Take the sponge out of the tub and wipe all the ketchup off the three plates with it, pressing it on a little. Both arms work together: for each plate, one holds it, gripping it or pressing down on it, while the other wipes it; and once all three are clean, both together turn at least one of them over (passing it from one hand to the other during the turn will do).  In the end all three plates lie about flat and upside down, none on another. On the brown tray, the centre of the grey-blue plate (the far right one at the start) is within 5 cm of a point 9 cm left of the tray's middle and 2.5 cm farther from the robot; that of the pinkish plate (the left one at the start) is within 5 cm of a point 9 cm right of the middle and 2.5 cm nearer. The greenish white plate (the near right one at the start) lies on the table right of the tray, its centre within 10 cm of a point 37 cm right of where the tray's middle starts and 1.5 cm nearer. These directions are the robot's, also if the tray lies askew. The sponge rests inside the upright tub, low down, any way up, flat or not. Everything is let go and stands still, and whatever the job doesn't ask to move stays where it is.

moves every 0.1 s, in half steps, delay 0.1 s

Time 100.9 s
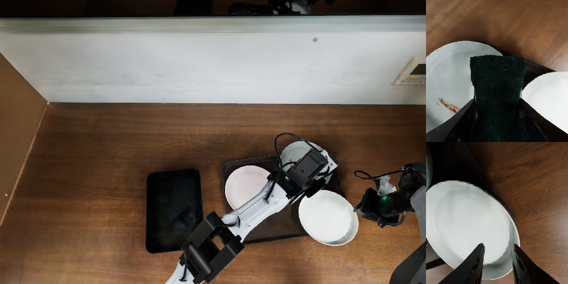C561 R605714307478597507585523453028 L575707334558571540557501418042

R479488581519508507500 L490510551509498505490
R479488577516508508500 L489510548509498505490
R483488577516508508500 L491510545509498505490
R483488581517508506500 L491510545509498505490
R482488570516508508500 L488512541507498504490
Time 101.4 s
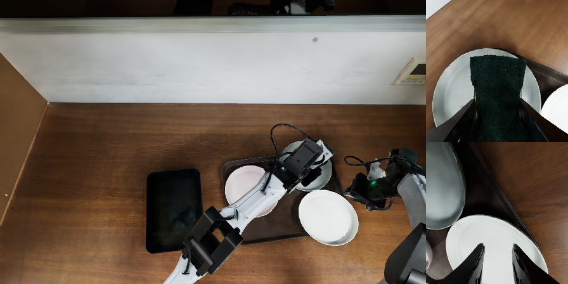C561 R600715320476596515584528454028 L573706343556570545559504420042

R486486562514506507500 L491512536507498504490
R491484549512506506500 L493512528505500503490
R492486547512506506500 L496510525504500505490
R493484544511504505500 L497510523504500505490
R493486544511504505500 L495510522505500503490
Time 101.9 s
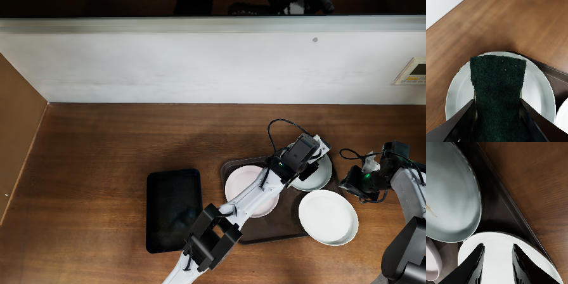C561 R599716326476595519583530454028 L572706347555569547560506421042

R492486543511504505500 L494512521
R492486543511504505500 L494514521
R492484543511504505500 L494512524
R494484538511504505500 L497512519
R497484532511504505500 L499512515
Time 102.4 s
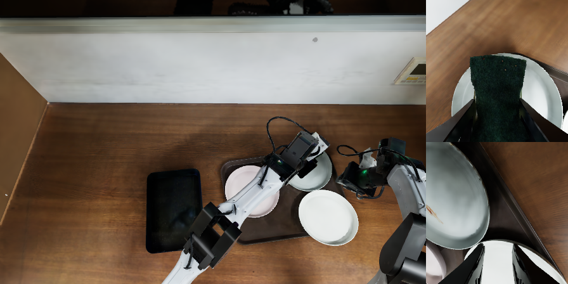C561 R597716329475595521583532454028 L571706349554569548561507421042

R499484529509504505500 L499512511
R498484526509502505500 L500512509
R499484524509502505500 L498514508
R499484524509502505500 L498514508
R499488520507502504500 L499512506
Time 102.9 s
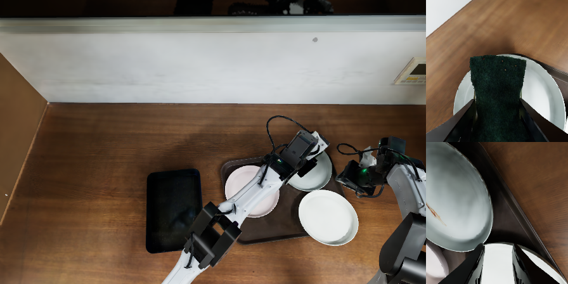C561 R597715331475594523583533455028 L571707350554569548561508421042

R498492513 L500506504
R499498506
L502496501
L502496501
hold
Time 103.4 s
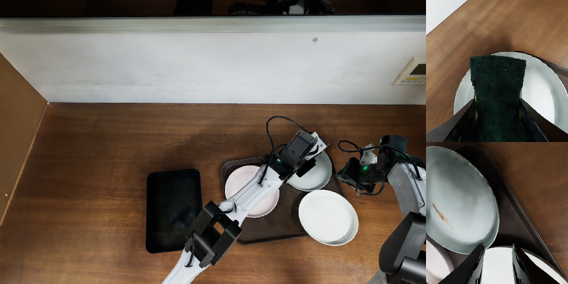C561 R597714333474593525582536455028 L571708351554569548560509421042

hold
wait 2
R496514503
R492528507497498496500
R483552507495498497500
R478574507491498495500
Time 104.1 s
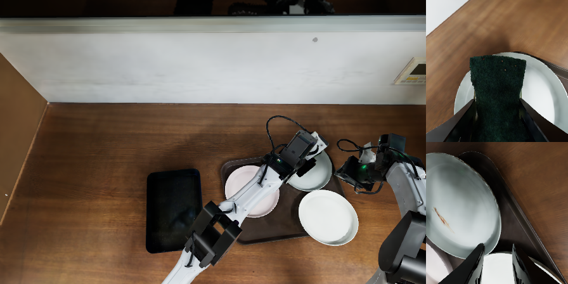C561 R596716336474593528583536457028 L571708351554569548560509421042

R485574503491500495500
R489572495487502498500
R496554487487504498500
R499538484488504496500
R500524482491502495500 L501508503
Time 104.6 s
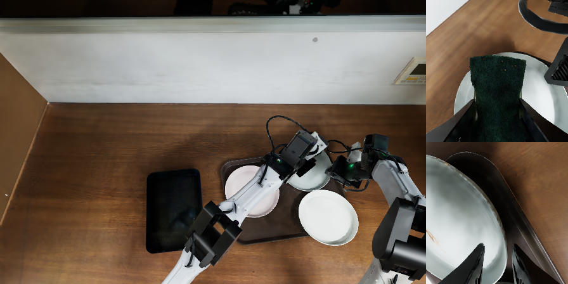C561 R594726340474593527583536457028 L571708351554569548560509421042

R503520481493502496500 L503514504
R503520481493502496500 L504532506501498498490
R502520479490502497500 L505546507
R502520479490502497500 L502562505496496500490
R501518480492500498500 L496582500491496504490
